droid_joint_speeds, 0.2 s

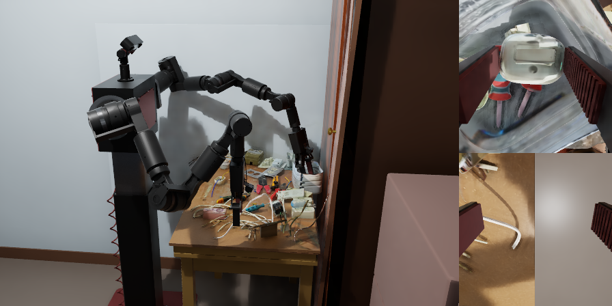R joints -70 61 126 -112 44 142 16, 443 -436 113, 1 0 -100, -1 -100 0, 86. L joints -21 101 -96 24 -9 59 -7, 719 73 69, 28 -14 -95, -48 -88 -2, 56. Camera 551 -1776 847, -10 93 -34, 99 10 0

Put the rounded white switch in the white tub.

[0.00, 0.00, 0.00, 0.00, 0.00, 0.00, 0.00, 0.00, -0.04, 0.02, -0.10, 0.08, 0.11, -0.05, -0.04, 0.17]
